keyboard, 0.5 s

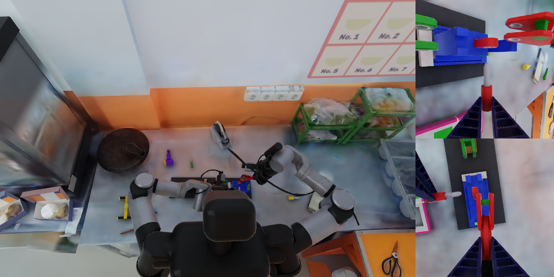R 251 1166 482, -35 93 7, 13 -3 99, 14. L 174 1219 404, 67 68 29, 71 -70 0, 14. Camera 1320, 1 85 53, 100 -1 0

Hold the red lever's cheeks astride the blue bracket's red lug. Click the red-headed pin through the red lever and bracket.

R> a12 r2 s7 k2 q6 l1 x14 L> x14
